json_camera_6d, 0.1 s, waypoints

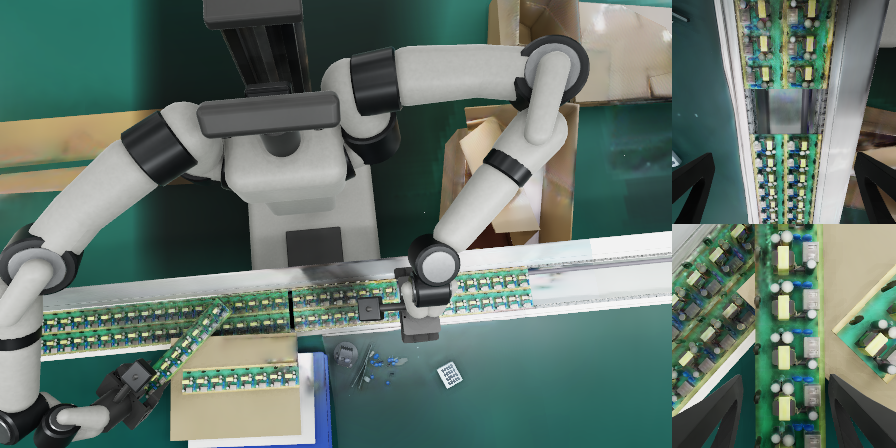R -373 313 815, 32 -21 93, 74 66 -10, 54. L 149 157 788, 1 16 99, -9 -98 16, 89. Base. Camera 919, 0 -16 -99
{"right": {"position": [-0.373, 0.313, 0.815], "rotation": [0.589, -0.721, -0.365, 0.744, 0.660, -0.103], "gripper": 0.054}, "left": {"position": [0.149, 0.157, 0.788], "rotation": [-0.996, 0.090, -0.003, -0.089, -0.982, 0.164], "gripper": 0.089}, "base": [0.000, 0.000, 0.000]}

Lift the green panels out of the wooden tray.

{"right": {"position": [-0.374, 0.314, 0.817], "rotation": [0.590, -0.718, -0.370, 0.744, 0.661, -0.097], "gripper": 0.054}, "left": {"position": [0.149, 0.157, 0.788], "rotation": [-0.996, 0.089, -0.003, -0.088, -0.982, 0.165], "gripper": 0.089}, "base": [0.000, 0.000, 0.000]}
